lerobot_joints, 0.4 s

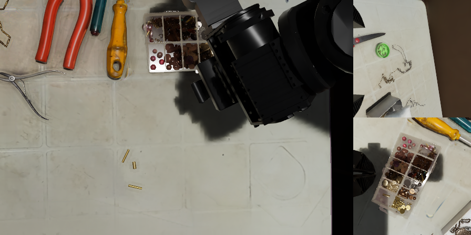R joints -87 -39 107 -103 -146 48 -59, 355 -118 50, 0 1 -100, 46 -89 -1, 2. L joints -1 9 16 -135 -34 70 -63, 471 339 155, 79 -21 -58, -27 -96 -2, 94. Camera 311 -3 727, -1 -9 -100, 0 -100 9
{"right_j1.pos": -87.0, "right_j2.pos": -39.2, "right_j3.pos": 106.7, "right_j4.pos": -102.9, "right_j5.pos": -146.1, "right_j6.pos": 47.8, "right_j7.pos": -58.7, "right_grip.pos": 2, "left_j1.pos": -1.0, "left_j2.pos": 8.8, "left_j3.pos": 16.0, "left_j4.pos": -134.9, "left_j5.pos": -34.4, "left_j6.pos": 70.5, "left_j7.pos": -63.0, "left_grip.pos": 100}

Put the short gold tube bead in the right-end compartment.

{"right_j1.pos": -82.7, "right_j2.pos": -43.5, "right_j3.pos": 104.5, "right_j4.pos": -98.6, "right_j5.pos": -152.3, "right_j6.pos": 35.7, "right_j7.pos": -63.0, "right_grip.pos": 0, "left_j1.pos": -1.0, "left_j2.pos": 8.8, "left_j3.pos": 16.0, "left_j4.pos": -134.9, "left_j5.pos": -34.4, "left_j6.pos": 70.5, "left_j7.pos": -63.0, "left_grip.pos": 100}
